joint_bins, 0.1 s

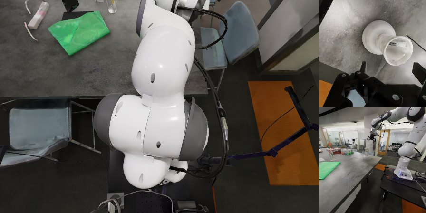R joints -37 -7 20 -115 12 118 36, 553 -122 299, 19 10 -98, 83 51 21, 88. Camera -14 -14 903, 31 -2 -95, -6 -100 0

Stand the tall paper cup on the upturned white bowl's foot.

128 128 128 128 128 128 128 255
